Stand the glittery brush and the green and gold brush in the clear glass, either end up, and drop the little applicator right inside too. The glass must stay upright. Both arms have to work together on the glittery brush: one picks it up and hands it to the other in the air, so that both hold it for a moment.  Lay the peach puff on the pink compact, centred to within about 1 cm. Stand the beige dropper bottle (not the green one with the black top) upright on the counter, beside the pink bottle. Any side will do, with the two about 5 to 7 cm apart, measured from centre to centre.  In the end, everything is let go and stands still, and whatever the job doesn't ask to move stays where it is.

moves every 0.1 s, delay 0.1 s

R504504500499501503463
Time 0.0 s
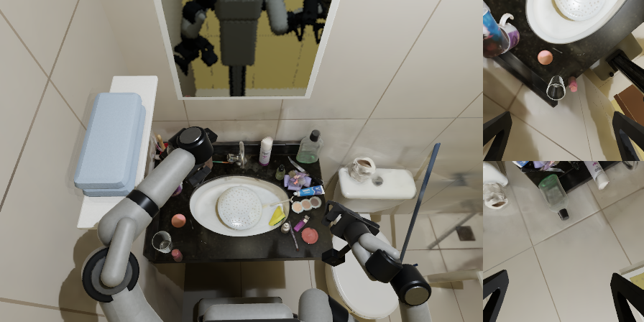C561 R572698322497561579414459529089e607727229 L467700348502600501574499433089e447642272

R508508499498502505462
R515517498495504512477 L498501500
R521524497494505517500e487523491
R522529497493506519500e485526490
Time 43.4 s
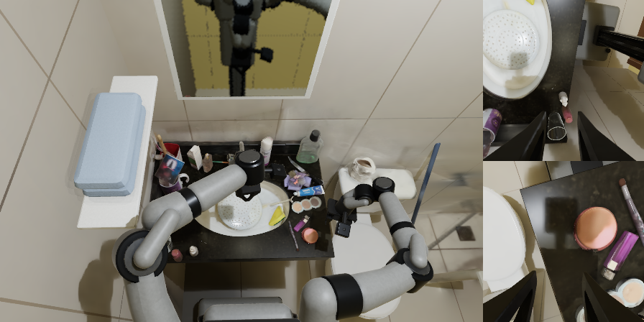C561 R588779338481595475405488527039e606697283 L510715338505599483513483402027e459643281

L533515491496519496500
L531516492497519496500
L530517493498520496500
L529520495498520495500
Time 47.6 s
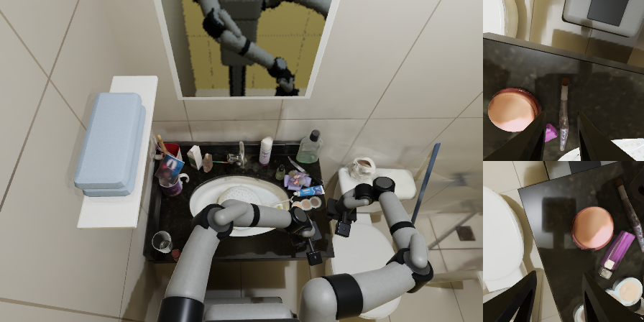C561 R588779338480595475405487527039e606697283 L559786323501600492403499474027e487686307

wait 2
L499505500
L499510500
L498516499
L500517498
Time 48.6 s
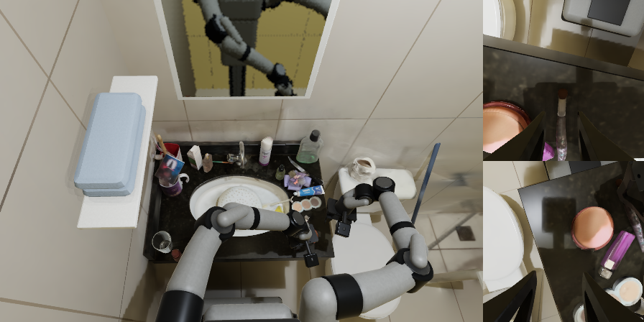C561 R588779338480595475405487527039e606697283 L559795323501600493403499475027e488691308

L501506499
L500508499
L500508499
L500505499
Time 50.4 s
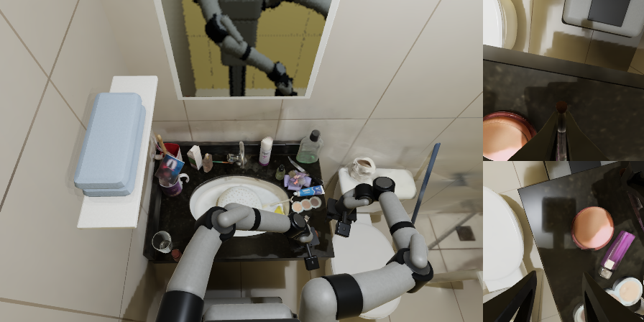C561 R588779338480595475405487527039e606697283 L559793321502600492402500479006e487690308

L477480509498509501494
R495499500499502502500 L477482511499509501494
R489497499499503504500 L475480508498514500494
R479494499496506509500 L472476507497517499494
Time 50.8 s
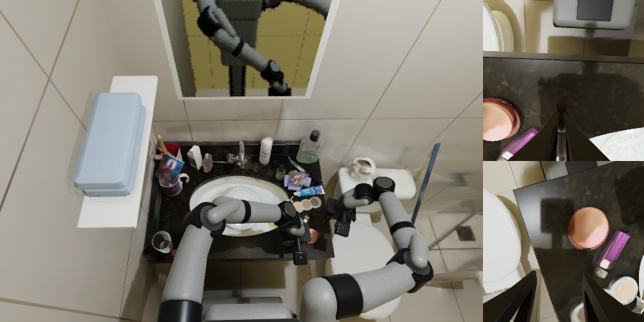C561 R586778338477594475405484528039e606697283 L550785322499599487400499496006e481683308

R470490500495510513500 L469476512498516499494
R469487503495510514500 L471475512498516499494
R469486502495509514500 L475474509498516499494
R469487503494508515500 L476473509498516498494
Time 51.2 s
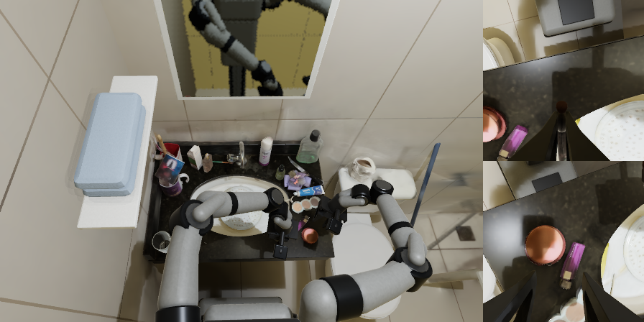C561 R573773337455585473414468541039e605696284 L538777323496598483402500522006e474677307

R469488503494507515500 L475473512498515498494
R469487504495506515500e501512500 L473474512497515499494
R468486505496505516500e502515499 L474474511497516499494
R468489504496504517500 L475476509498516499494
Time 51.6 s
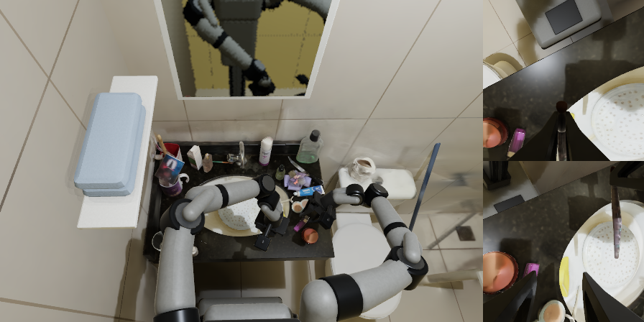C561 R559766339434570473428452551039e604698285 L527768325492597479411503545006e470674306

R473492504496503516500 L475477509498516499494
R483495503498501510500 L484485507499509500494
R484497503500500509500 L496493506
R484496504501500511500e499520501 L501497503
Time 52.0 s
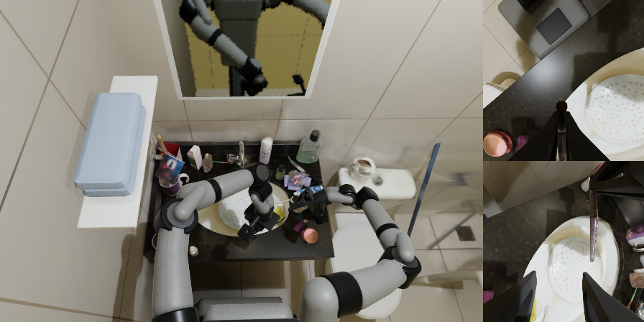C561 R549761341420554474441441555039e603704286 L519761327488597478420504560006e467673306

R484497504501500511500e499523500 L501497502
R485499501502498510500 L501498502
R487501501503498509500 L501498502
R490501504504499508500 L501498501
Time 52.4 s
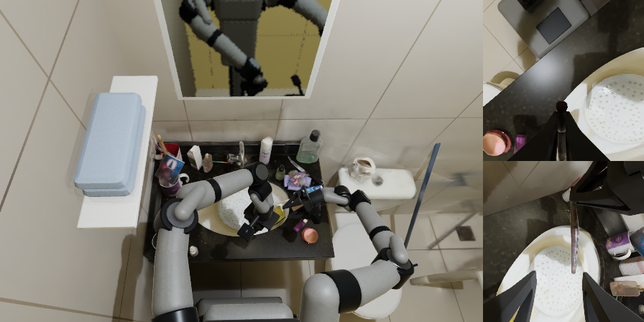C561 R543760343413542475451431553039e602711287 L519761328488597478420504560006e467673306

R492500503503499506500 L501498501
R494501502502499504500e498517498 L502499500
R495502503503499504500e497520498 L502499500
R494504501503499506500
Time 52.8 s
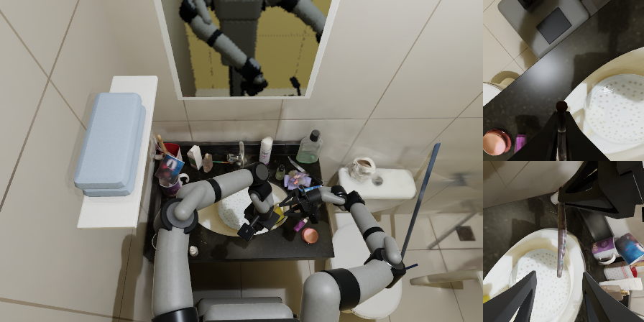C561 R540758345410535476457424549039e600717288 L519761328489597478420504560006e467673306

R492507500504498506500
R494505501504498505500
R497501502502499502500
hold
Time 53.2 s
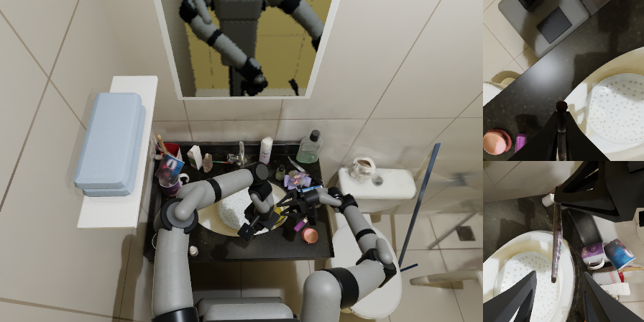C561 R538760345407529476463419545039e598722289 L519761328489597478420504560006e467673306

hold
R500502500
R501502500
hold
R500502499e501504498
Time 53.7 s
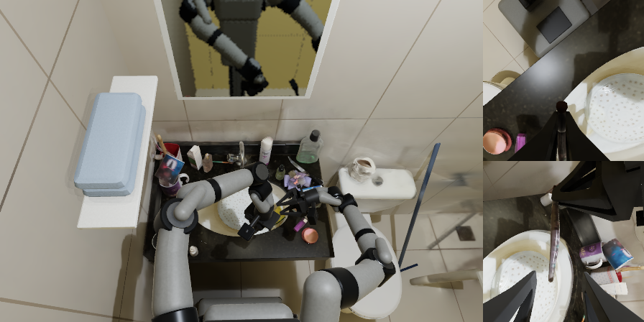C561 R538759346407529476463418544039e597722290 L519761328489597478420504559006e467673306

R500502499e501505497
hold
hold
hold
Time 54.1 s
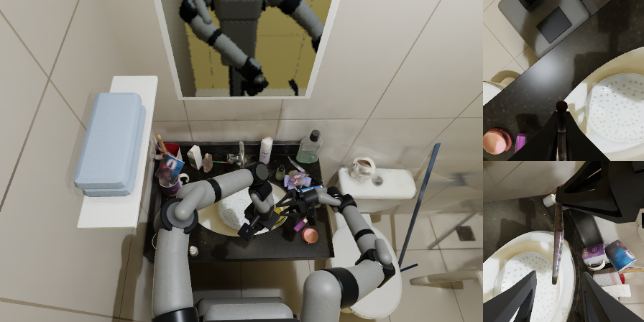C561 R538760345408529475462418544039e597723289 L519761328489597478420504559006e467673306

hold
hold
hold
hold
